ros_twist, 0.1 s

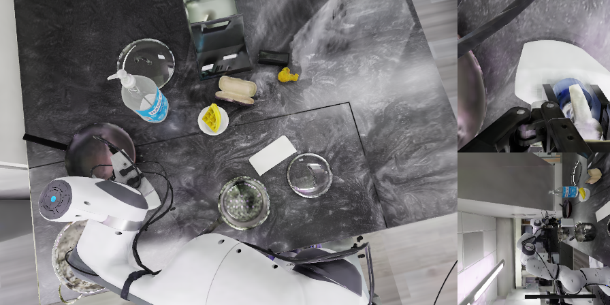R 413 450 170, -2 0 -100, -89 -45 2, 30. Camera 364 145 935, 15 -2 -99, -23 -97 -2

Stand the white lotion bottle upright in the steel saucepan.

twist: {linear: {x: 0.005, y: 0.003, z: 0.195}, angular: {x: 0.00, y: 0.00, z: 0.00}}
gripper: {position: 0.000}
